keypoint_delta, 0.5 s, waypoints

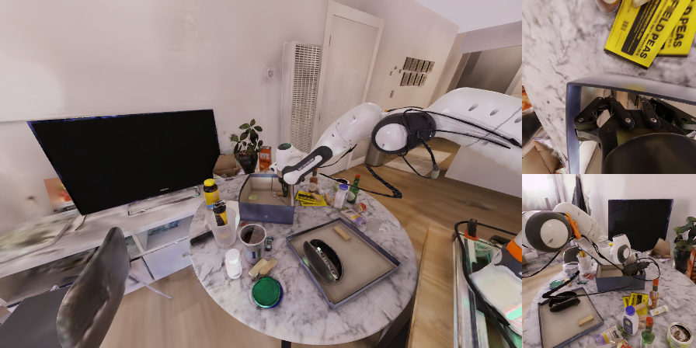R 134 560 848, 8 95 29, -1 29 -96, 42. Camera 582, -1 45 89, 100 2 0

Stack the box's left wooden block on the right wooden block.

R499501498494502493496498502
